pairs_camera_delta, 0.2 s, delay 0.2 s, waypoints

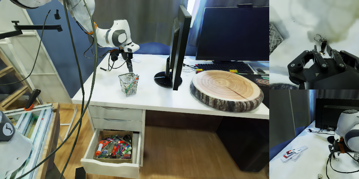R -24 -115 964, 17 81 57, -14 -55 82, 39. Camera 500, 0 -82 -58

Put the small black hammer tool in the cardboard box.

position x=+8 y=+11 z=+21 rotation rx=+1.4 ry=+0.7 rz=-0.2 grip=-1
